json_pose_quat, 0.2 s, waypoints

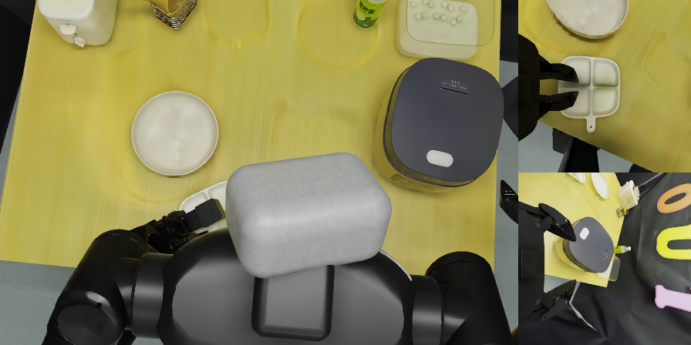R 261 -450 282, 74 30 -60, 38 -92 0, 92. L 115 177 22, 16 -27 -95, -86 -50 0, 21. Camera 60 37 1268, 16 1 -99, 8 -100 0
{"right": {"position": [0.261, -0.450, 0.282], "rotation": [0.085, -0.877, -0.175, -0.440], "gripper": 0.092}, "left": {"position": [0.115, 0.177, 0.022], "rotation": [0.078, 0.856, -0.492, 0.136], "gripper": 0.021}}

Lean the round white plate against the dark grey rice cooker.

{"left": {"position": [0.116, 0.177, 0.022], "gripper": 0.030}}
